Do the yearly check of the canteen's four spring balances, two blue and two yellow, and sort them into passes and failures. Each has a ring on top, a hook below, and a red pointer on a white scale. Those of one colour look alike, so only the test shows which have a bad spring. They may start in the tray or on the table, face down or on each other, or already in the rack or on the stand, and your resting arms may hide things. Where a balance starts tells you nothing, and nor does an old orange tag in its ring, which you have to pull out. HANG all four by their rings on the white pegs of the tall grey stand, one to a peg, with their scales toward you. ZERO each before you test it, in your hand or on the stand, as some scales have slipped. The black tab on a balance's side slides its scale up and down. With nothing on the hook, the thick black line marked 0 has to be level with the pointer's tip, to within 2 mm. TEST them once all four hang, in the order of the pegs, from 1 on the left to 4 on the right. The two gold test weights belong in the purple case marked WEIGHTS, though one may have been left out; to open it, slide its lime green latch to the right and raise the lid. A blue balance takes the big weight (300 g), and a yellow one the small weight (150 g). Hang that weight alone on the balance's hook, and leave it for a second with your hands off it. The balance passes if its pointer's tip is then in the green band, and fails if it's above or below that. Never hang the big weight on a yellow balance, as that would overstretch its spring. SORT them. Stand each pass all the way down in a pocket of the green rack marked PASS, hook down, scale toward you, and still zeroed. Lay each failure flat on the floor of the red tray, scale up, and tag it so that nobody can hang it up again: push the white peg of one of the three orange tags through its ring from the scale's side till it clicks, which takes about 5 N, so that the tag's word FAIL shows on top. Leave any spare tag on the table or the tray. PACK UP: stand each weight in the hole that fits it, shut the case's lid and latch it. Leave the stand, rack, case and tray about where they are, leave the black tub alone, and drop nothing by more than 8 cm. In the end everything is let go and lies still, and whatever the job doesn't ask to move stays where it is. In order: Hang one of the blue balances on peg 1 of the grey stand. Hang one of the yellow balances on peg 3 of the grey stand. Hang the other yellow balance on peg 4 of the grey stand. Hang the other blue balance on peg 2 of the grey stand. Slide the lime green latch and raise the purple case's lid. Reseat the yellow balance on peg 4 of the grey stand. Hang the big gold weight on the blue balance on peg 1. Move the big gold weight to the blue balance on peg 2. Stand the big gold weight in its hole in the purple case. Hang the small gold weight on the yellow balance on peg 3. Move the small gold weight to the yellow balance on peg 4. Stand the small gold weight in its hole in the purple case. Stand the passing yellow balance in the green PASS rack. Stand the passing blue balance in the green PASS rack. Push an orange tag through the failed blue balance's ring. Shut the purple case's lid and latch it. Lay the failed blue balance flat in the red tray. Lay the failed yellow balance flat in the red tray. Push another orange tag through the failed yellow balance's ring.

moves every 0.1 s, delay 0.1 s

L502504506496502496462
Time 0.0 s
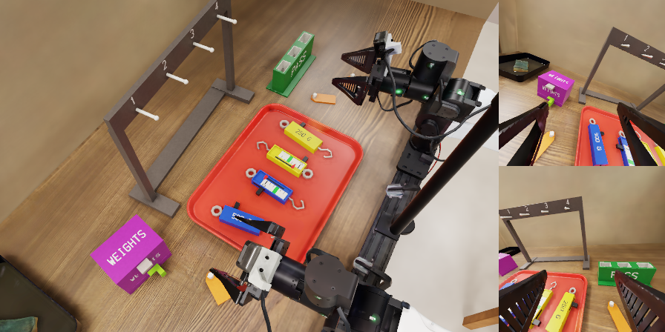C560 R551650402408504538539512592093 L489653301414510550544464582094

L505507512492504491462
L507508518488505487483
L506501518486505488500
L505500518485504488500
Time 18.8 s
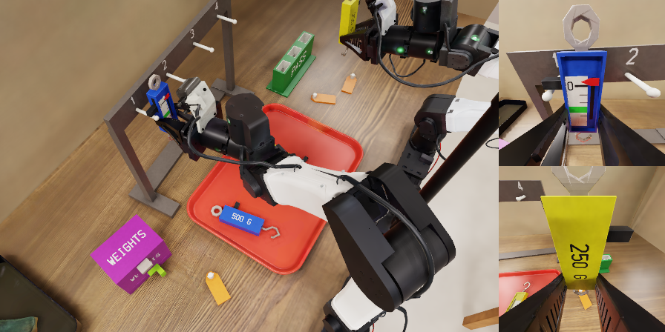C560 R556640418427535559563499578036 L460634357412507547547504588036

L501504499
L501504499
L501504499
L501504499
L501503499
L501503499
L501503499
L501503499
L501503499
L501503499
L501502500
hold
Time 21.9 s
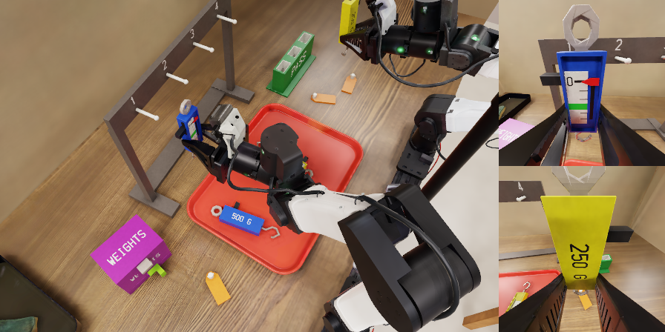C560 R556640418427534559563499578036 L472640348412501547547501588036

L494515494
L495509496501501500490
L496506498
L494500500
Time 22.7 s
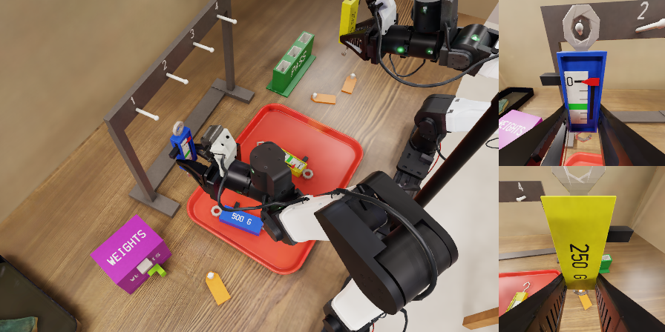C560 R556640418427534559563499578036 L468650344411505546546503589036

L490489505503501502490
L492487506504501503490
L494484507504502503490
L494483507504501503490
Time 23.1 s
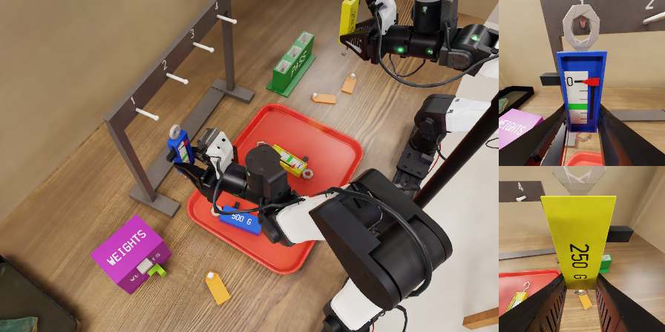C560 R556640418427534559563499578036 L467651344411507546546503589036

L495482506505501503490
L495482506505501503490
L496486504504501503490
L497490503503500502490
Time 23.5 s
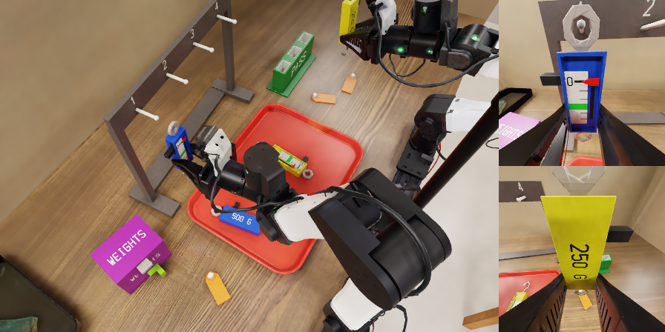C560 R556640418427534559563499578036 L466649345412505547547502588036

L499494502
L499497501
hold
hold
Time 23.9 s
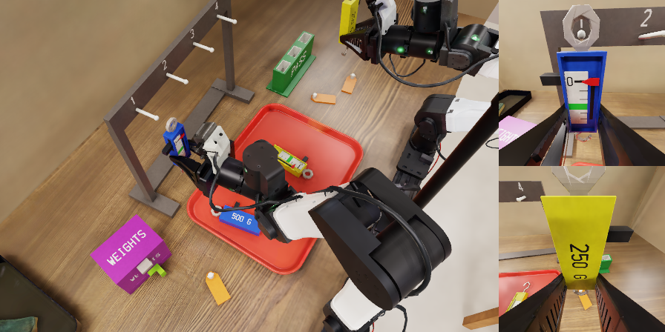C560 R556640418427534559563499578036 L465647346412502547547501588036

hold
hold
L496500502
L492500504
L490500505
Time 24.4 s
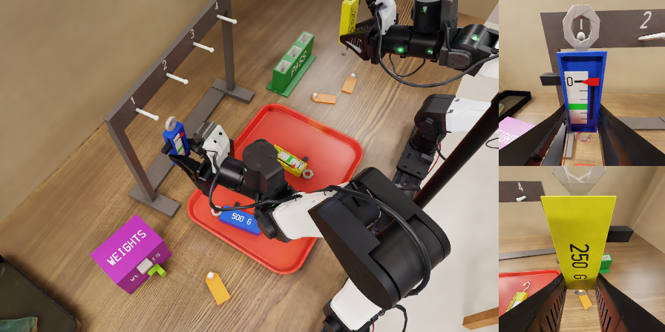C560 R556640418427534559563499578036 L465646346412502547547501588036

L490502505500501500490
L494503503
L497504502
L499502501
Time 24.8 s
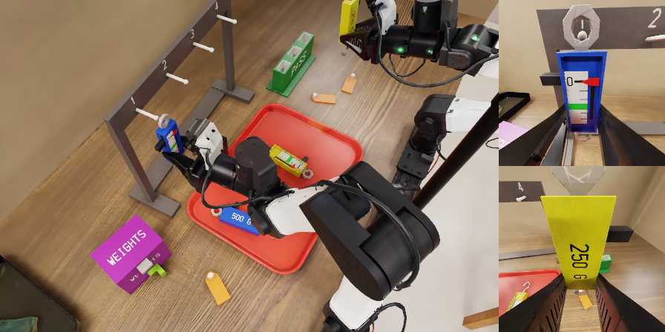C560 R556640418427534559563499578036 L462646347412501547547500588036

hold
hold
hold
hold
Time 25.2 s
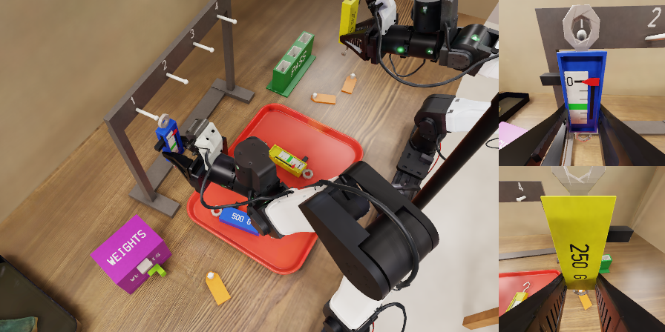C560 R556640418427534559563499578036 L462646347412502547547500588036

hold
hold
hold
L494500503
L490500506
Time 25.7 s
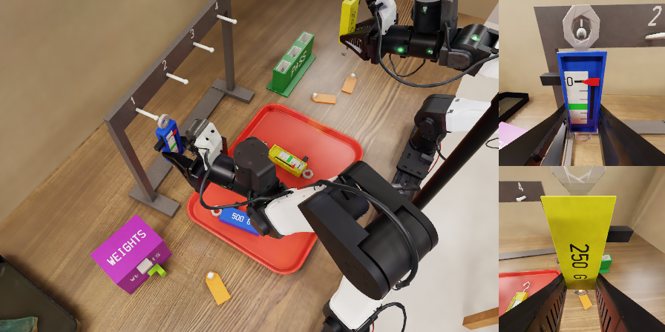C560 R556640418427534559563499578036 L461647348412502548548500588036

L488500507
L491501505
L493502504
L493503504
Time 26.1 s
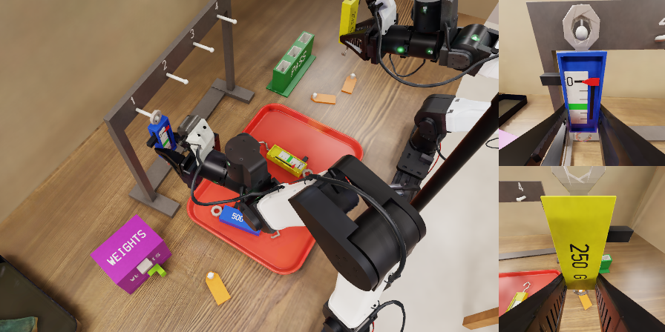C560 R556640418427534559563499578036 L458646350412501547547500588036

L493503504
L493504504
L493504504
L495503503
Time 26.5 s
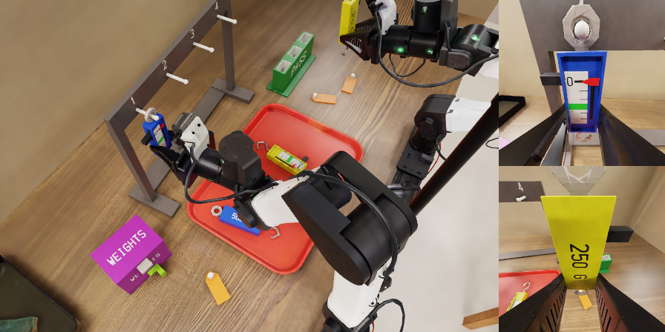C560 R556640418427534559563499578036 L455646351412500547547500588036

L498504502
L499504501
L500504500
L500504500
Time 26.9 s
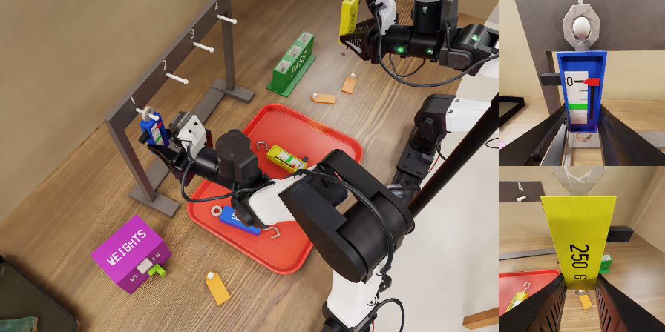C560 R556640418427534559563499578036 L454646352412500548548500588036

L500504500
L500503500
hold
hold
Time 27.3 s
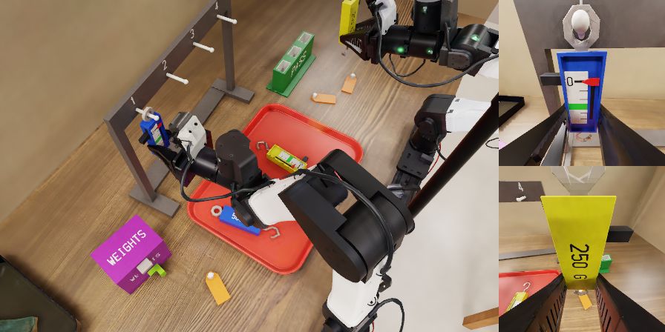C560 R556640418427534559563499578036 L454647352412501548548500588036

hold
hold
R496500492499494500490 L500501500499500500522
R492500484499487500490 L500500500499500500522
R489500476500481500490 L514498496500501500514
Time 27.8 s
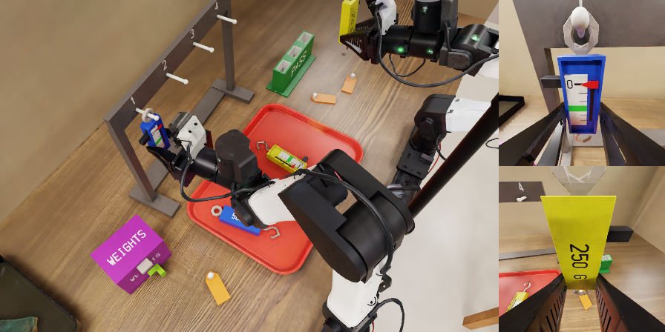C560 R555639417426534558561500579036 L454647352412502548548500588050

R488502471500478499490 L529497491500502501500
R488502473500479499490 L534497488
R488503471500478499490 L540493488501507501500
R487503468500475499490 L543494487501512501500
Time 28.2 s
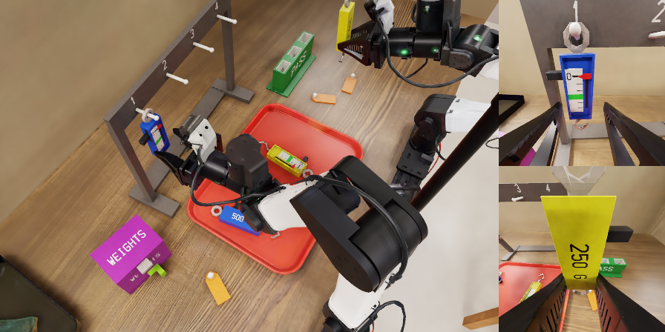C560 R552639411416534543546501589036 L461647350414502550550500586057

R490503473500480499490 L535496490501511501500
R489503471500478499490 L534497498501516501500
R488504468500475499490 L536499501501521500500
R487505464499472499490 L540497501501525500500
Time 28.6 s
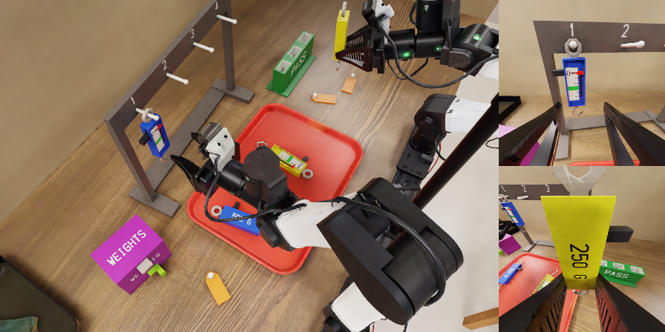C560 R549639403409533526528501596036 L470645347420500559559500580057

R488505462499470499490 L541496502501527500500
R489502460500470500490 L542499502500528500500
R490501459500469501490 L543501502500529499500
R491501459500469501490 L545502502500530499500
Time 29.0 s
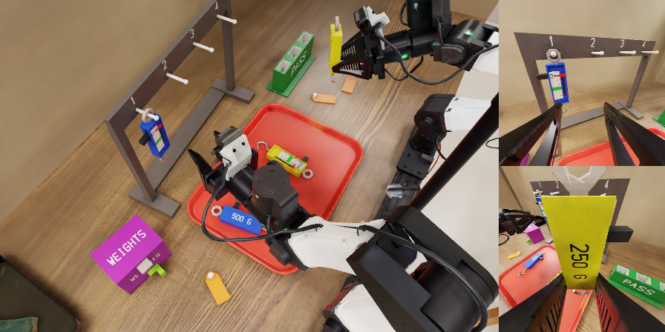C560 R545640394406534501502502600036 L480642346436498577577500564057

R492501458500468501490 L546501502500530499500
R493500457500468502490 L547502502500530499500
R495500457500468503490 L548502501500530498500
R496501458499468503490 L549502499500530498500
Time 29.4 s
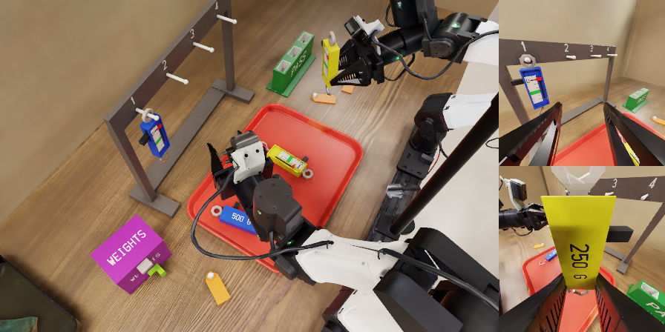C560 R541640384410534474474503596036 L490640347459497591591499541057

R496501459499468503490 L549502498500530498500
R497501458498468504490 L549502497500530498500
R498501458498468504490 L549503496499530497500
R498500458498469505490 L549503494498530497500
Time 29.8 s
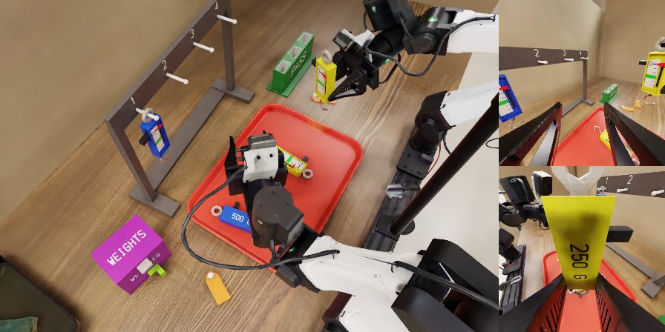C560 R538642374421533448447505584036 L501637347486496599599499514057

R498500459498469506490 L549501493499530498500
R499501459497470505490 L549498492499530499500
R499501460497470505490 L548496492500529499500
R502499470497478505490 L535495493500521500500
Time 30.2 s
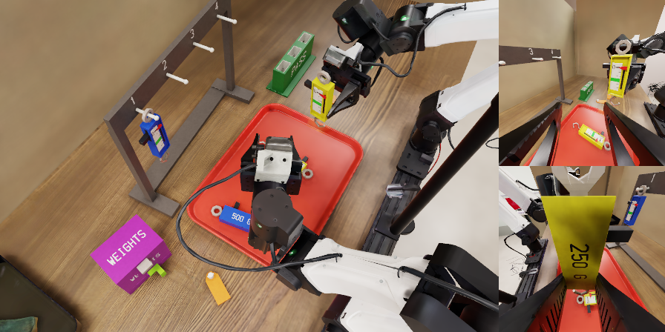C560 R535643362439531427424506565036 L514637345514497599599497486057

R503498478497483506490 L531494494500518500500
R504498481497486505490 L529493495500517500500
R503499482497487503490 L528492496501516500500
R504500484497489502490 L524493497500514500500
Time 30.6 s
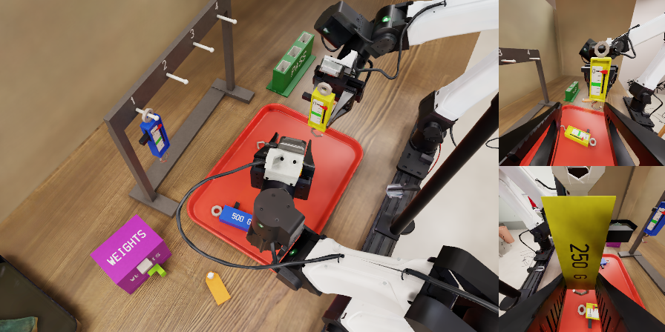C560 R534643357450529418415503553036 L522636344531497595595497468057

R505500488497492501490 L521494499500510500500
R505500490496494500490 L517495502500507500500
R505500492496495500490 L516495503501505501500
R505500492496496499490 L513495504501503501500
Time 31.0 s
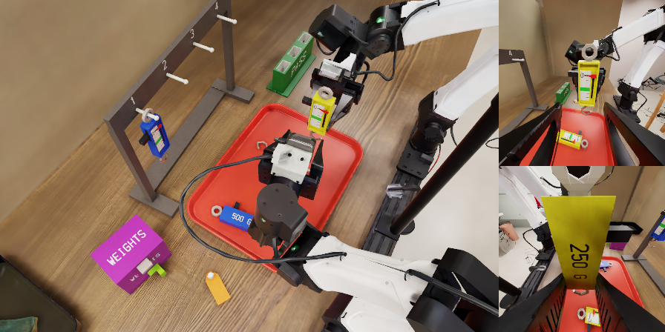C560 R534643355453528416413501549036 L527635344541497591591496459057

R505500493497496499490 L512495504
R506501493497496499490 L510494504
R505501495497497499490 L506494504
R503501496498498499490 L503495503
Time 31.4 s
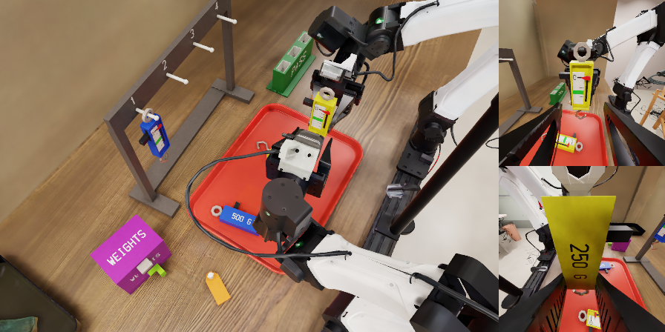C560 R534643354455527415412501547036 L531634345544497590589495456057

R503502497 L501496502
R502503499 L501496501
R501503500 L501496501
R501503500 L501496501
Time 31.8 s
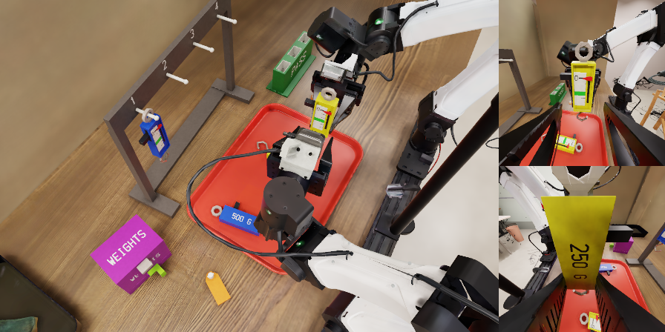C560 R535642353457525414411502545036 L531634345544497590590495456057

R501502500 L501497501
R501502500
R501502500
R501502500
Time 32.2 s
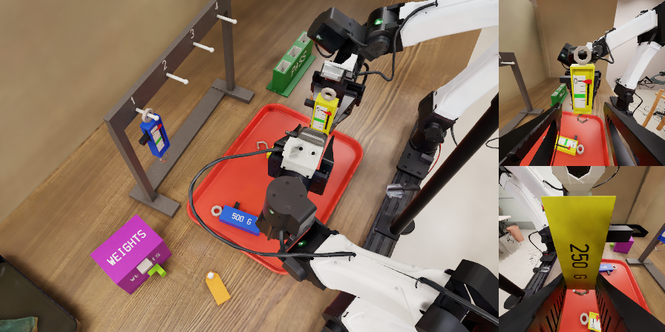C560 R535642353457525414411502545036 L531633345543496590590497457057

R501502500
R501502500
R501502500
hold
hold
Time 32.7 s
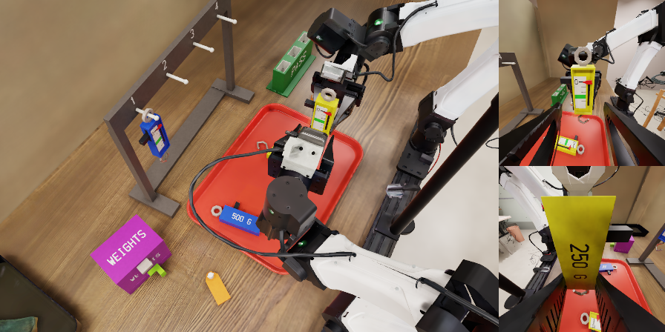C560 R535643353457525414411503545036 L531633345543496590590497457057

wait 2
L504505510500502498500
L506508518500502497500
L503510518498500496500
L501507517497498496500
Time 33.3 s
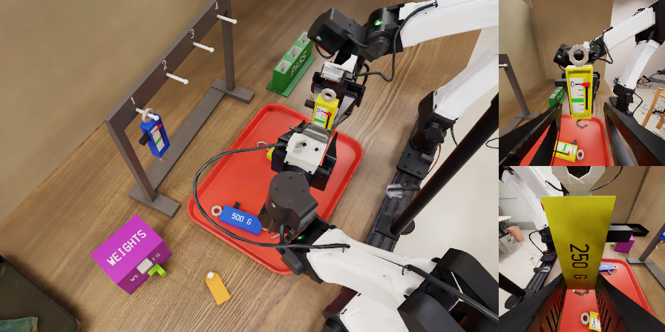C560 R535643353457526413411503545036 L533634348546496589589498454057

L501502517499498498500
L502504517499498497500
L500505512499498498500
L499503510499498498500
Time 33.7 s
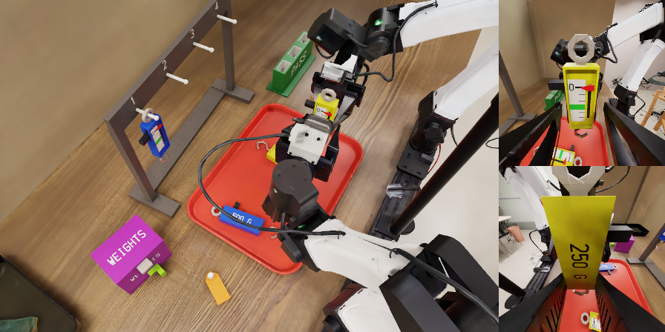C560 R535643353457526414411503545036 L536635353546496589589496454057

L499501509
L500501509
L499497505501498500500
L499494501502498501500
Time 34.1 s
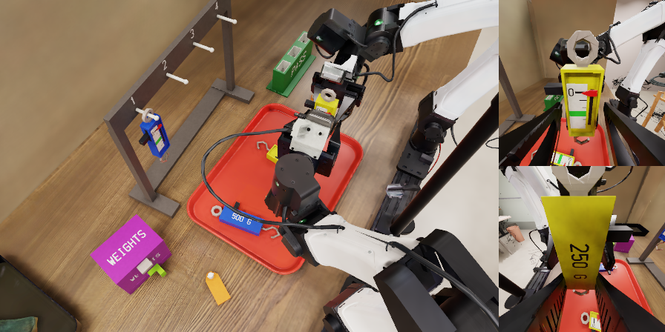C560 R535643353457526414411503546036 L536635355546496589589495454057

L499495500
L500496500
L499498500
hold
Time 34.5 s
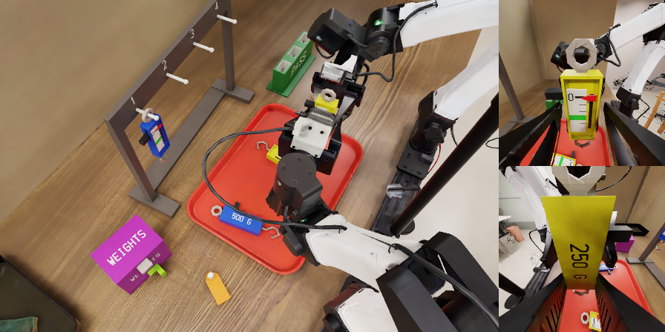C560 R535643353457526414411503546036 L536634355545495589589497455057

hold
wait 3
L499500500500500500468
L499500500500500500468
L500500500500500500485
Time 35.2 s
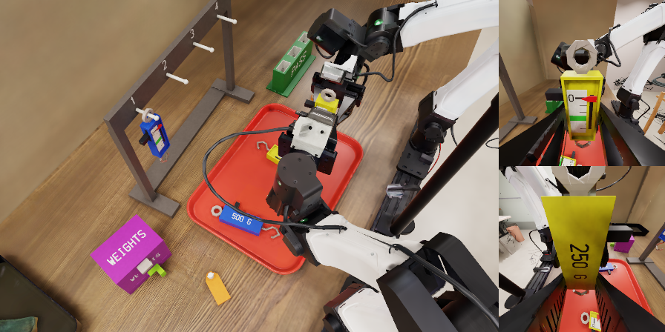C560 R535643353457526414411503545036 L536634355544495589589497455038

L500500500500500500490
L500500500500500500490
L500500500500500500490
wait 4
R500500500500500500520
R500500500500500500520
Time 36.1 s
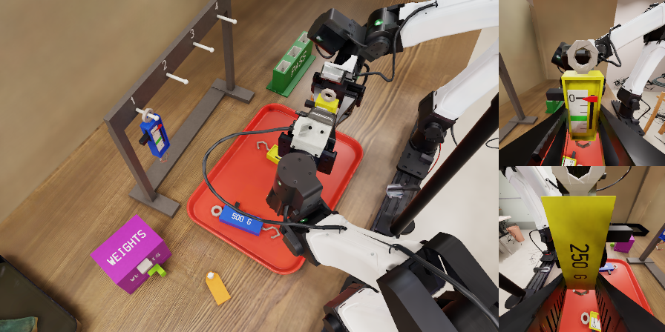C560 R535643353457526414411503545039 L536634355544495589589497455036

R500500500500500500513
hold
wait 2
R502499512500501500500
R505497524500503500500
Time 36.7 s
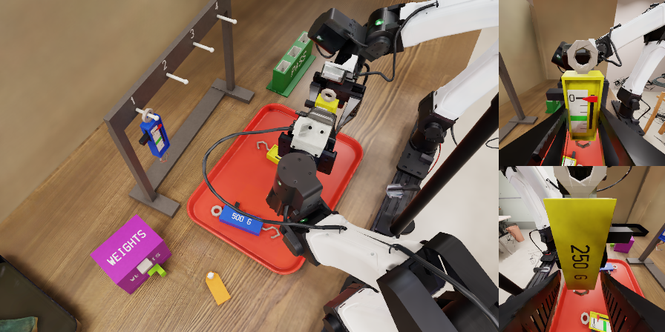C560 R536643353457526413411505546055 L536634355544495589589497455036

R504491531502502505500
R501486532504501511500
R501485536506506515500 L494501505500494500490
R503485541508512515500 L487502510500488500490
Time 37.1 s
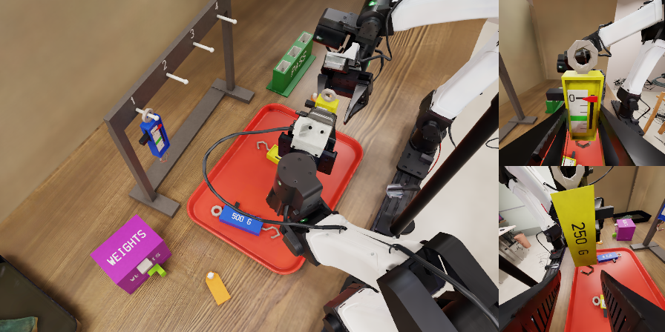C560 R541643361456528415415517550055 L536634356544495590590497456036

R502487530506510512500 L488501510500489500490
R502487525507512509500 L483502513500484500490
R502490525505516506500 L479503517500479500490
R505493527503522501500 L473503521500475500490
